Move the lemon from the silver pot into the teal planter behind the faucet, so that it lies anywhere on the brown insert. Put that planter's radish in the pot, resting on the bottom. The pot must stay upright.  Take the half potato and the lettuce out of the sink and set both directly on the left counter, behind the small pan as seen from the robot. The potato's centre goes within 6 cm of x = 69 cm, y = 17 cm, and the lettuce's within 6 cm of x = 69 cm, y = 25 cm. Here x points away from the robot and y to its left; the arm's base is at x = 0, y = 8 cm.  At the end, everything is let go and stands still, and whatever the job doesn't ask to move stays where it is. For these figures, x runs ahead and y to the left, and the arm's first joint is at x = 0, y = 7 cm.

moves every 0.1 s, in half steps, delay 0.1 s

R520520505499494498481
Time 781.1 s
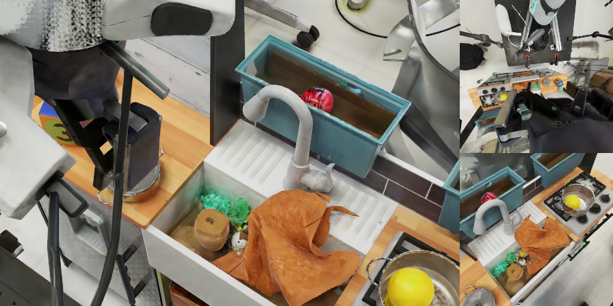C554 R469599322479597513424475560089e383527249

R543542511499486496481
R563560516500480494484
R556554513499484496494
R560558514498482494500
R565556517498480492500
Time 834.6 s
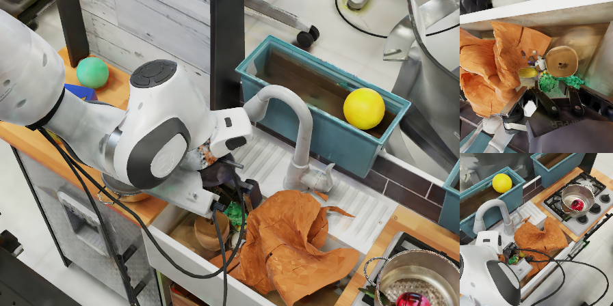C554 R507749399537593492423535554057e418611352

R499498496
R499498496
R499498496
hold
hold
hold
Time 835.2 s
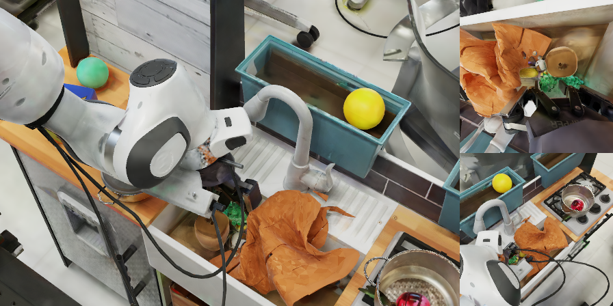C554 R507749399537593492424535554057e418610352

hold
hold
R500502500500498500460
R500502500500498500460
R501502502500498500460
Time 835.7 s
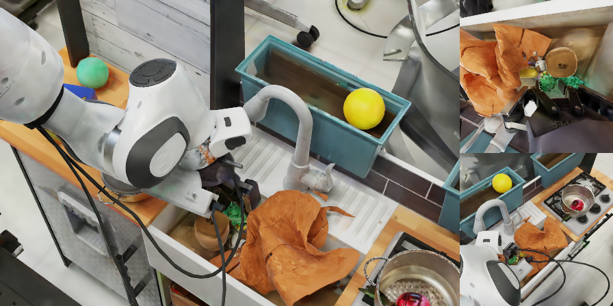C554 R507749399537593492423535554049e418610352

R501500502500500500460
R501502502500500500460
R501502502500500500460
R501502502500500500460
hold
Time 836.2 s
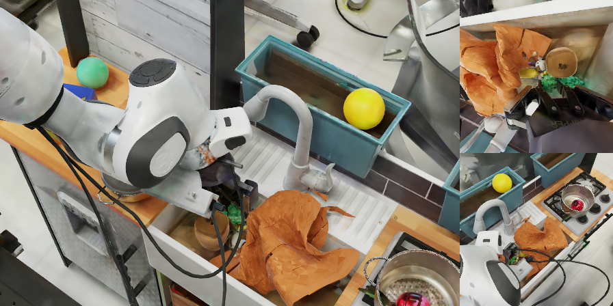C554 R507749399537593492423535554042e418609352

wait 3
R490458503
R480416503
R469376502502500501490
R460350499
R452340493
R447340488
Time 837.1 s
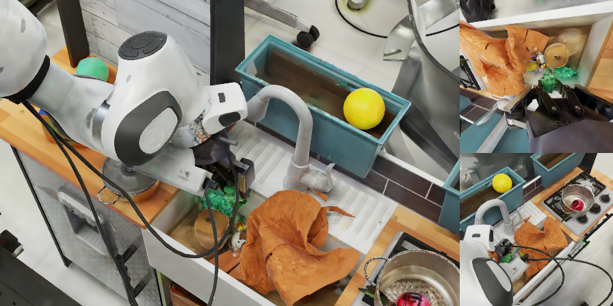C554 R504734402538592493424535555042e414598353

R430360503502498506490
R416380519504498505490
R411420537504498505490
R415452547504498505490
R427476550505500503490
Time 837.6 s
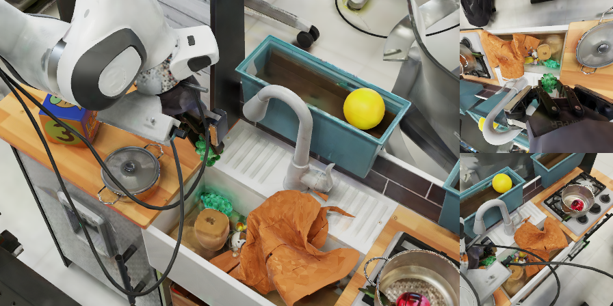C554 R492712408535594496423531555042e404578351

R438488553506502500490
R443492557506502500490
R443492564506502500490
R444492574507502502490
R444492580507502502490
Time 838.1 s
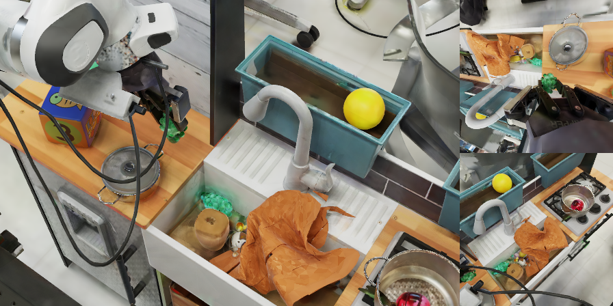C554 R477710418534594499422529555042e396576351

R446496582509502502490
R448508583509502502490
R450522582508502500490
R458530578506500500490
R474530561
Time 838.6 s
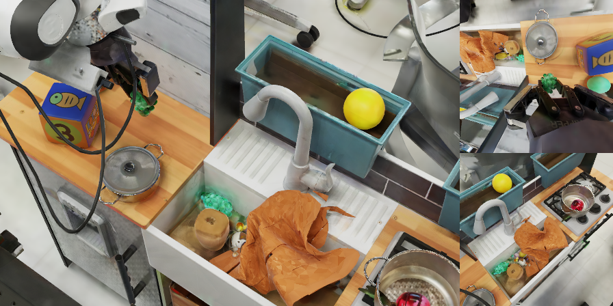C554 R465708431531595503421524557042e392578351

R490540546
R503546534
R508550529
R509550526
R509544526
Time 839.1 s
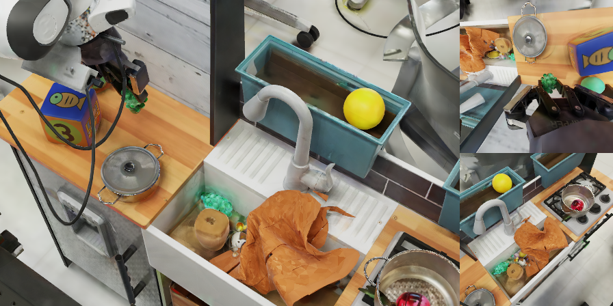C554 R461714436532595504421524556041e391584353

R509538526
R509534526
R509530526
R509530524
R509530524
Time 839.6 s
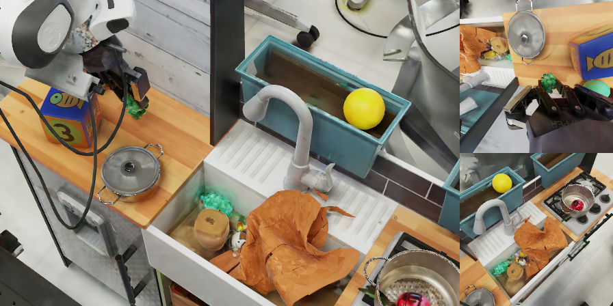C554 R461719437532595504421525556041e392588354

R508524523
R508520521
R507514519
R507512519
R507512517
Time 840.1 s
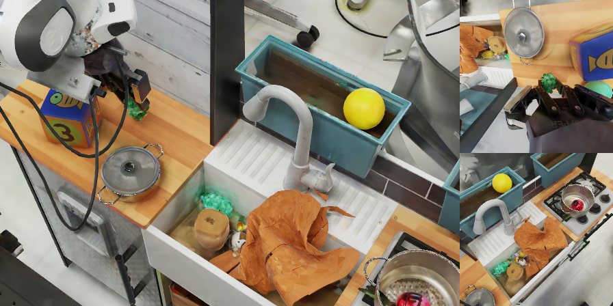C554 R461721438532595504421525556041e392590355

R506510515
R507508509
R504506505
hold
hold
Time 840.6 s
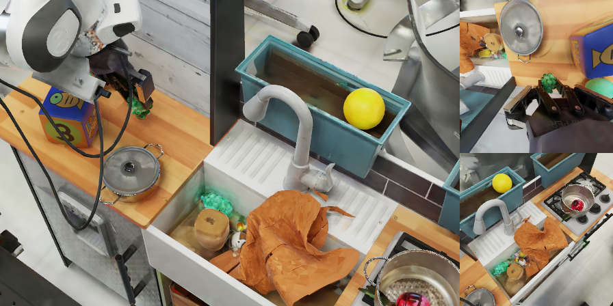C554 R462723440532595505421523557041e394592355

R496498499
R498496499
R499496498
R499496496
R499496496
R499498496
R499498496
R499496496
R499498496
R499498496
R499498496
R499498496
R499498496
R499498496
R499498496
R499498498500502500534
R499496498500502500534
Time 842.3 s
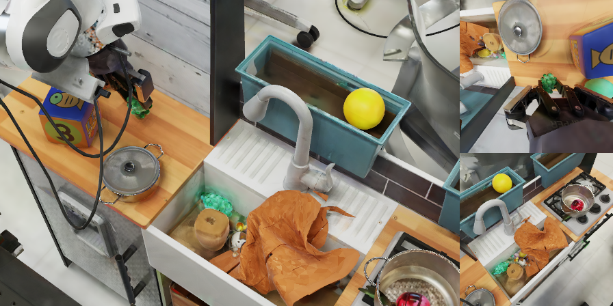C554 R462723440532595505421523557041e394593355

R499496498500500500534
R501496498500500500526
R501496498500500500517
R502498499500500500508
hold
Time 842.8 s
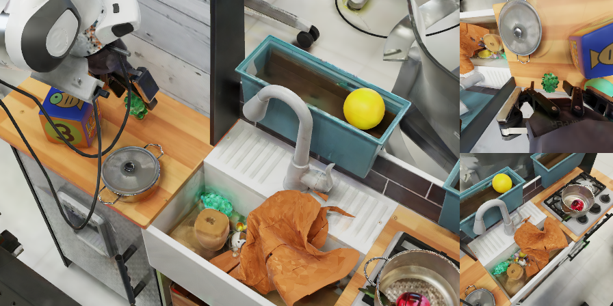C554 R461722440532595505422523558075e394592355

hold
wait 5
R483460490
R467418478
R476412453505510503500
R491420430509522510500
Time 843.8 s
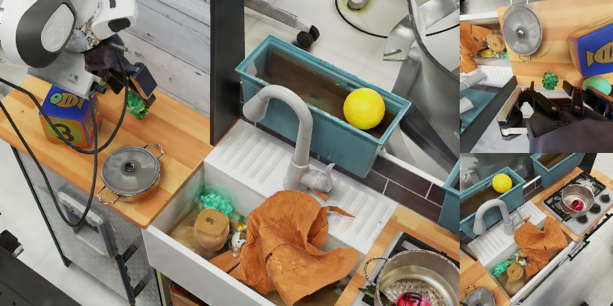C554 R460718439532594505422524558075e392589354

R517452412510532514500
R538476406515536517500
R543494417514534515500
R543500424516534514500
R541502430519534515500
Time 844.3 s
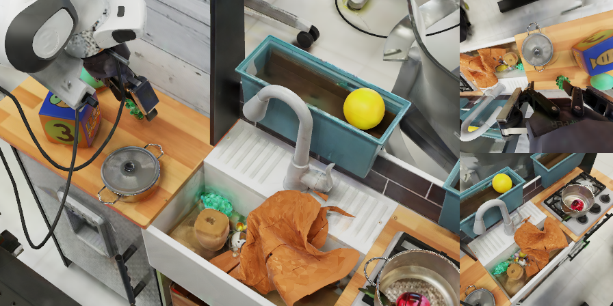C554 R465710423527596502432517572075e393575350

R536500442519532515500
R538498442521534515500
R542496441521534515500
R538494450518530514500
R540498451521532515500
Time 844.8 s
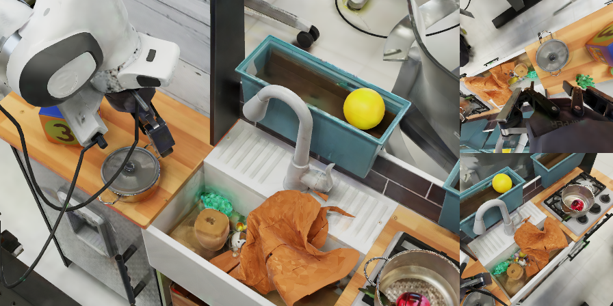C554 R472712410521598504448508585075e401569348

R543502453521538517500
R551514451520532513500
R558524446517522510500
R559530450514516504500
R545522469511510503500
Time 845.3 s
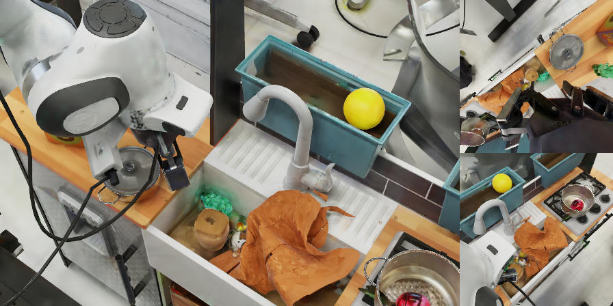C554 R479715398513599508466497594075e414566344

R538524481508506500500
R533528491508506500500
R531532493508504498500
R533536493508504498500
R536534494507504496500
